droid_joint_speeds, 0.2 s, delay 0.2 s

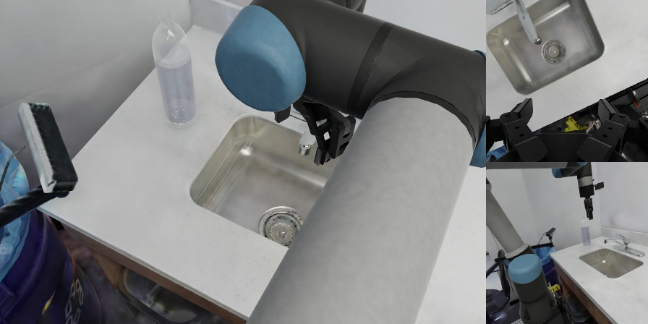R joints -186 -105 108 -93 -90 26, 396 96 316, 1 0 -100, -52 -85 -1, 80. Camera 7 14 818, 52 23 -82, 41 -91 1

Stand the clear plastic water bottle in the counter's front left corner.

[0.40, 0.53, -0.55, 0.06, 0.02, 0.01, 0.12]
